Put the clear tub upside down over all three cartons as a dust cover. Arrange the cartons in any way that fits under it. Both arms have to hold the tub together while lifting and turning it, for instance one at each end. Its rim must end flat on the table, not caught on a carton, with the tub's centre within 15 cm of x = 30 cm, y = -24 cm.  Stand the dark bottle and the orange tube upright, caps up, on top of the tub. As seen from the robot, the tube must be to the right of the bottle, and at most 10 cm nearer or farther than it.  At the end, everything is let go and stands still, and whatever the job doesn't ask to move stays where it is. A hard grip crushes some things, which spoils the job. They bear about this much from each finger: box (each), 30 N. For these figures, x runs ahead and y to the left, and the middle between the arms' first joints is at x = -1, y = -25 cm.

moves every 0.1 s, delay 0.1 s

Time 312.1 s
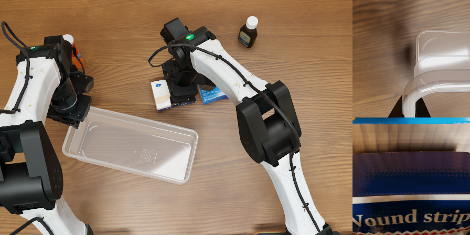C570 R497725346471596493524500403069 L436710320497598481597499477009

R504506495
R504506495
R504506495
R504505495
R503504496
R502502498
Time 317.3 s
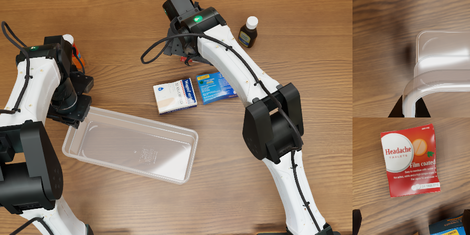C570 R512711373502593536598506481096 L436710320497598481597499477009

R506511507502492493500
R505510508503492493500
R506509506502494494500
R507510503500496495500
R507510502499497496500
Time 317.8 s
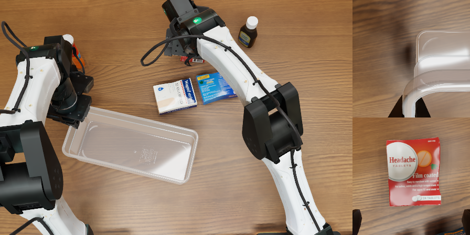C570 R512712375503592539599502489096 L436710320497598481597499477009

R506509502499498497500
R505508501500498497500
R505507501
R504506501
R503502501
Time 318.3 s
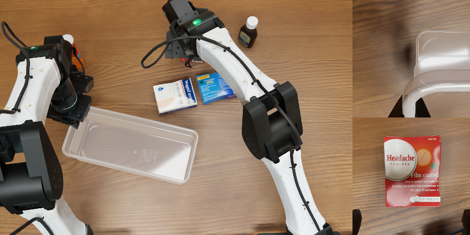C570 R513714375504592538600500491096 L436710320497598481597499477009

R502501501
R501501501
hold
hold
hold
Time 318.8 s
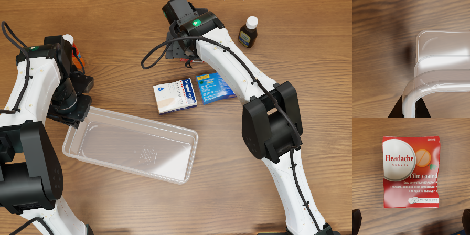C570 R513714375504592539600499492096 L436710320497598481597499477009

R501503503
R500506506
R500512510
R500514516
R500511518
R500507518503501502500
R499502515503501503500
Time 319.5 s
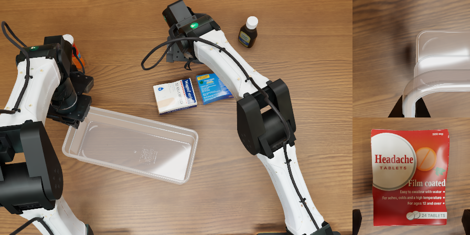C570 R513724377506593536600497492096 L436710320497598481597499477009

R498500514503501503500
R498499513503501503500
R498499512503500503500
R499499511502500502500
R499498510
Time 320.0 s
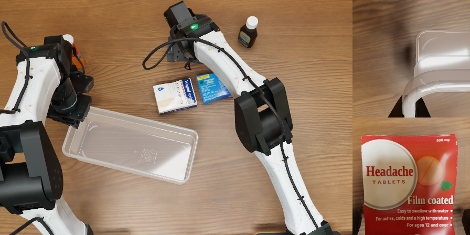C570 R514727380506593537600497491096 L436710320497598481597499477009

R499499510
R499499508
R499498507
R500498506501500502495
R500497505501500502495
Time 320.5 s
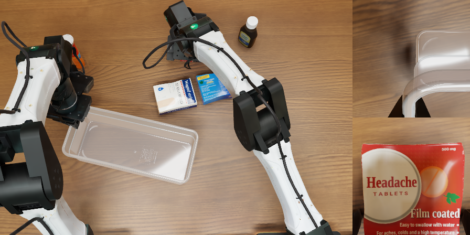C570 R513728381505592538600498491095 L436710320497598481597499477009

R500498504501500502494
R500498504500501502494
R501498502500501501494
R500498502500500501494
R500497502500500501494
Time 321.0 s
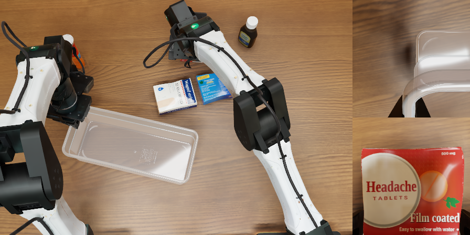C570 R513728382505592538600498491085 L436710320497598481597499477009

R499497501500500501494
R498498501500500501494
R498498500500500501494
R498498500500500501494
R499499500500500501494
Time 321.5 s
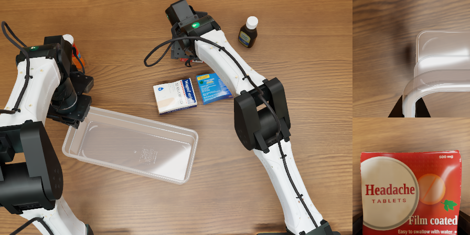C570 R513728383505592538600499491076 L436710320497598481597499477009

R499498500500500500494
R499498500500500500494
R500499501501500500494
R500501500500500500494
R500501499500500500494
